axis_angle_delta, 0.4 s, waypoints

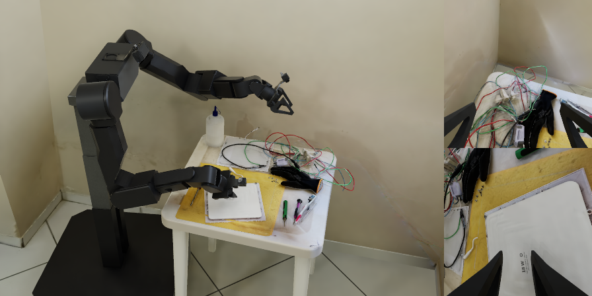R 442 -136 70, 51 47 -72, -1 -83 -56, 33. L 631 184 253, 84 -9 -53, 3 -98 21, 99. Camera 550 -1547 1232, -9 82 -56, 99 11 0

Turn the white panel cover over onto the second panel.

right position: 0.3 1.7 -0.8; rotation: 0.50 0.82 0.29 10.8; gripper: 1.6
left position: 5.1 -1.4 4.2; rotation: -0.22 -0.97 0.12 10.2
